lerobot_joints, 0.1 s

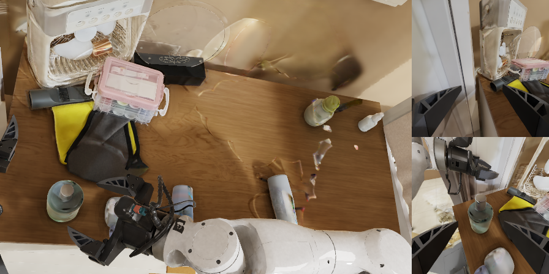R joints -17 -54 6 -131 99 37 -38, 316 137 86, 36 73 -58, 90 -44 0, 88. L joints 93 -82 -125 -127 6 48 -53, 463 330 99, 93 -21 -29, -23 -97 -3, 90. Camera 131 207 873, 39 -31 -87, 1 -94 34
{"right_j1.pos": -16.9, "right_j2.pos": -54.1, "right_j3.pos": 5.8, "right_j4.pos": -130.9, "right_j5.pos": 98.5, "right_j6.pos": 36.7, "right_j7.pos": -38.4, "right_grip.pos": 99, "left_j1.pos": 93.3, "left_j2.pos": -81.5, "left_j3.pos": -124.9, "left_j4.pos": -126.5, "left_j5.pos": 6.4, "left_j6.pos": 48.2, "left_j7.pos": -53.5, "left_grip.pos": 100}

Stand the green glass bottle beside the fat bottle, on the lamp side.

{"right_j1.pos": -17.5, "right_j2.pos": -56.0, "right_j3.pos": 5.0, "right_j4.pos": -128.8, "right_j5.pos": 97.2, "right_j6.pos": 36.2, "right_j7.pos": -38.1, "right_grip.pos": 100, "left_j1.pos": 93.3, "left_j2.pos": -81.5, "left_j3.pos": -124.9, "left_j4.pos": -126.5, "left_j5.pos": 6.4, "left_j6.pos": 48.2, "left_j7.pos": -53.5, "left_grip.pos": 100}
